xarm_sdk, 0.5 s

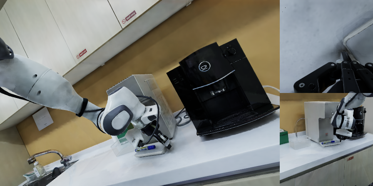R 615 -84 21, 36 -12 -93, 75 63 21, 0. Camera 35 -305 273, 93 36 3, 34 -83 -45
arm.set_servo_cartesian([615.4, -84.1, 21.3, 167.4, 18.5, 126.2])
arm.set_gripper_position(0)

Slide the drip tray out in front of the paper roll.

arm.set_servo_cartesian([591.9, -43.4, 22.4, 166.7, 16.5, 118.5])
